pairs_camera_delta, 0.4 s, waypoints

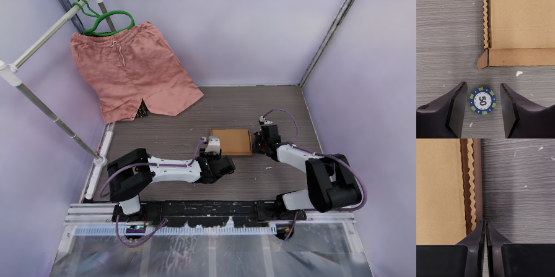R 227 45 926, -14 -14 98, 98 12 15, 0. L 10 97 864, 1 -40 92, 100 1 -1, 40. Camera 855, -1 -49 -87

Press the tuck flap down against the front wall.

R: position x=-1 y=-1 z=+0 rotation rx=+0.7 ry=+0.3 rz=+0.0 | L: position x=+0 y=-2 z=+4 rotation rx=+0.0 ry=-0.3 rz=+0.3 grip=-1
